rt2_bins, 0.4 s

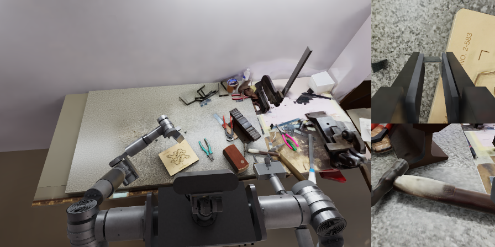R 360 -416 85, 91 1 -41, 2 -100 2, 80. L 533 88 88, 18 -18 -97, -76 -65 -2, 11. Camera -95 45 1246, 53 -2 -85, -7 -100 -2

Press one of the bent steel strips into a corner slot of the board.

0 128 128 128 128 128 128 0 113 120 135 130 128 118 240
